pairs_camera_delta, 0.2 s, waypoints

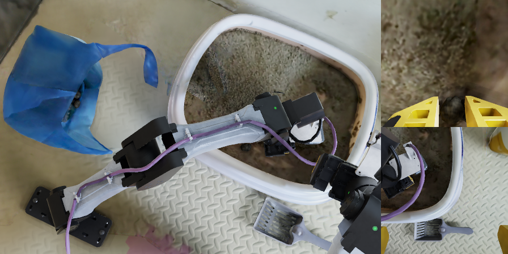R 290 91 838, 18 -17 97, 91 40 -10, 93. L 215 31 1129, 26 23 94, 7 97 -25, 18. Camera 1136, 0 -26 -97

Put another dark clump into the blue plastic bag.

R: position x=+0 y=+0 z=+0 | L: position x=-28 y=-31 z=-59 rotation rx=+4.1 ry=+3.0 rz=+1.1 grip=-4
